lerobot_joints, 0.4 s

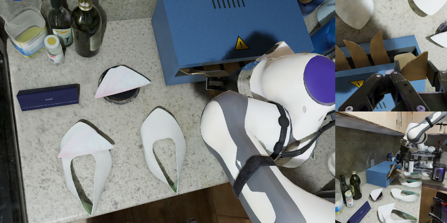R joints 25 -8 -36 -136 0 148 -12, 559 -96 291, 33 2 -94, 1 100 3, 41. Camera 301 203 953, 27 -23 -94, -6 -97 22
{"j1.pos": 24.8, "j2.pos": -7.9, "j3.pos": -35.5, "j4.pos": -135.7, "j5.pos": 0.3, "j6.pos": 148.2, "j7.pos": -11.6, "grip.pos": 47}

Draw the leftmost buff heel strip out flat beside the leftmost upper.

{"j1.pos": 23.9, "j2.pos": -9.5, "j3.pos": -33.9, "j4.pos": -131.5, "j5.pos": -3.2, "j6.pos": 141.1, "j7.pos": -7.2, "grip.pos": 1}
